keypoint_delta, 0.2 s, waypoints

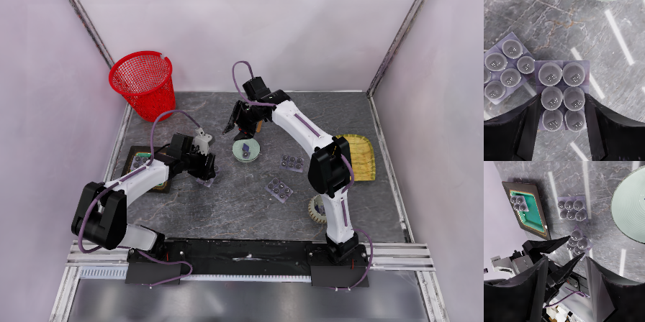R -65 772 552, -59 77 23, 76 63 -17, 45. L -158 883 460, 49 77 42, 81 -21 -55, 50. Camera 956, -3 87 49, 100 4 0

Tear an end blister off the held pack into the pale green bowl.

R497500501498499499506503499 L488489537539439508562483477
